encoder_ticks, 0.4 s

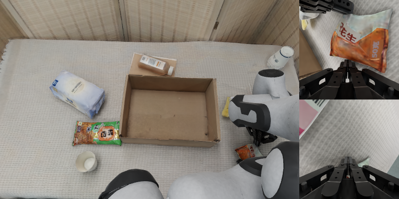R joints -5 28 -13 -124 -17 127 3, 415 -457 27, -45 -20 -87, -69 -55 48, 1. L joints -52 59 -30 -76 67 106 -97, 330 -379 29, 54 27 -80, -62 -52 -59, 1. Camera 215 -27 876, 41 1 -91, 2 -100 0
1986,2368,1897,636,1858,3498,2084,1,1456,2720,1708,1181,2805,3253,941,1

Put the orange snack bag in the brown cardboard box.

1998,2273,1896,592,1854,3444,2087,0,1469,2676,1691,1180,2781,3231,986,0
